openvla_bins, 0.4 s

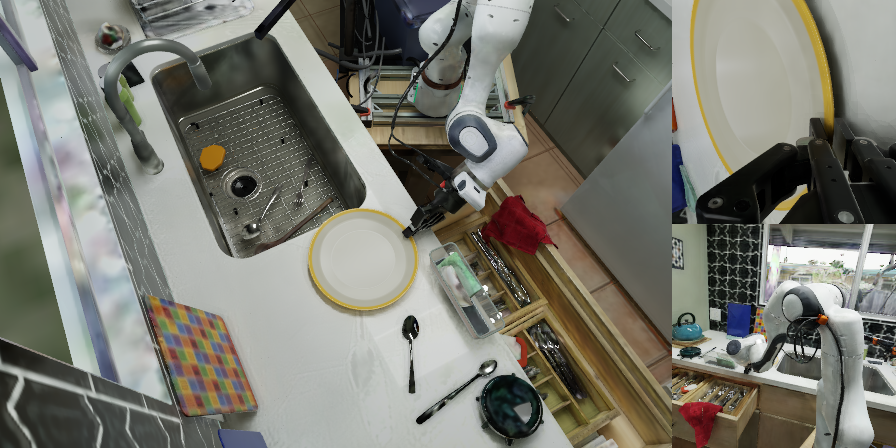R 185 21 1231, -67 63 40, 56 8 82, 13. Camera 1382, 0 -45 -89

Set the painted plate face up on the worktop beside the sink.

129 128 128 128 128 128 64
